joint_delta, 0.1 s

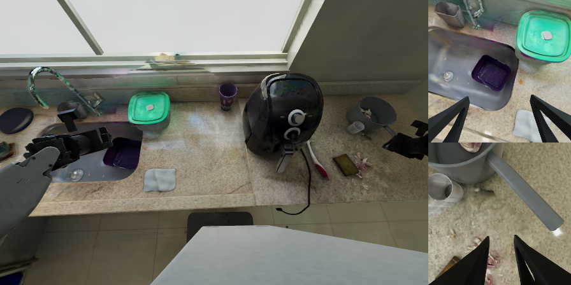R joints -18 -94 58 90 -123 -24 -24, 420 -712 92, 31 -21 -93, -53 -85 2, 37. L joints -46 63 28 -130 104 36 -54, 412 466 213, 55 17 -82, 30 -95 0, 89. Torso joints -146. Base. Head 0 65. Camera 164 61 736, 41 -2 -91, -1 -100 1

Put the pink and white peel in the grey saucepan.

R511477522523471539502501 B500500500
